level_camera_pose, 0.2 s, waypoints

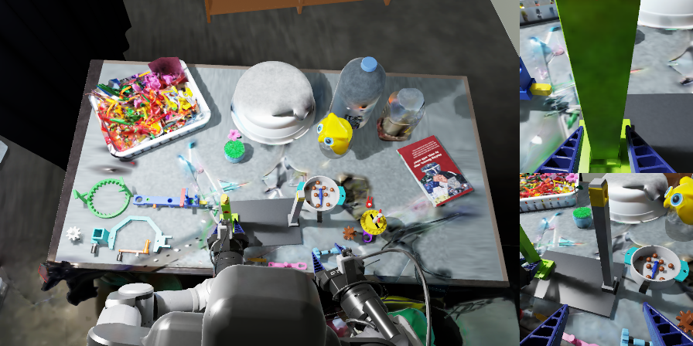R 201 1098 254, -36 42 83, 93 6 37, 69. L -77 1264 387, -5 39 92, 100 0 6, 41. Camera 1326, 2 91 40, 100 -2 0
R550775313464542583593506537069 L481816347495539592600500506041

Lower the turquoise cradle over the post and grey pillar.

R550772318458538582590504543054 L481815345495539592600500506041
